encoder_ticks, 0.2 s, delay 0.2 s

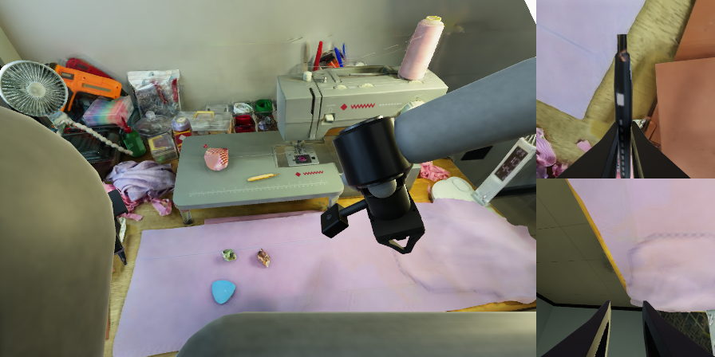R joints -94 34 -101 -126 25 86 -58, 299 -167 151, -17 -47 -86, 98 -11 -14, 25. L joints -51 86 -68 -102 -38 -38 -47, 362 381 63, 0 1 -100, -60 80 1, 10. Torso joints 560. Base. Camera 65 60 545, 70 0 -72, 0 -100 0
978,2439,895,620,2329,3031,1391,25,1463,3026,1279,891,1619,1620,1517,10,560,0,0,2048

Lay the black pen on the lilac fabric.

978,2439,895,620,2329,3031,1391,26,1374,2999,1118,753,1588,1705,1497,2,560,0,0,2048
